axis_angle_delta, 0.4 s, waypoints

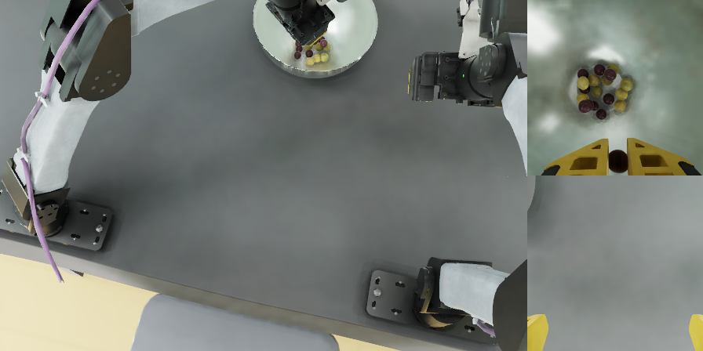R 294 -262 165, 42 6 -91, 17 -99 1, 89. L 380 -33 107, 26 -23 -94, -67 -74 0, 7. Camera -157 -78 858, 34 7 -94, 23 -97 0

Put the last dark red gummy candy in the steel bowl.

right position: 0.0 0.0 -0.1; rotation: 0.10 0.89 0.45 0.1; gripper: 9.0
left position: 1.5 0.9 -5.7; rotation: 0.65 0.74 0.17 9.7; gripper: 0.2
